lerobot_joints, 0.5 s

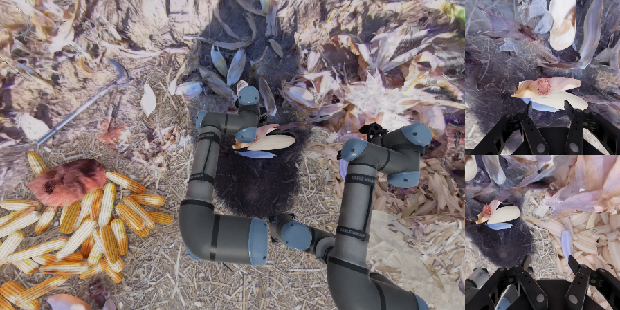R joints -114 -81 -106 -91 97 -15, 311 -458 253, -8 16 -98, -17 -98 -14, 87. L joints -101 -106 -97 -71 78 -29, 512 -81 141, -11 -18 -98, 32 -94 14, 73. Camera 214 93 1144, 17 -6 -98, -8 -100 4
{"right_j1.pos": -114.0, "right_j2.pos": -81.0, "right_j3.pos": -105.9, "right_j4.pos": -91.1, "right_j5.pos": 96.5, "right_j6.pos": -14.9, "right_grip.pos": 99, "left_j1.pos": -101.4, "left_j2.pos": -105.8, "left_j3.pos": -97.2, "left_j4.pos": -71.1, "left_j5.pos": 78.4, "left_j6.pos": -29.4, "left_grip.pos": 84}

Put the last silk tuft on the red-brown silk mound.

{"right_j1.pos": -114.0, "right_j2.pos": -81.0, "right_j3.pos": -105.9, "right_j4.pos": -91.1, "right_j5.pos": 96.5, "right_j6.pos": -14.9, "right_grip.pos": 100, "left_j1.pos": -101.2, "left_j2.pos": -107.1, "left_j3.pos": -96.9, "left_j4.pos": -71.1, "left_j5.pos": 78.4, "left_j6.pos": -28.3, "left_grip.pos": 74}
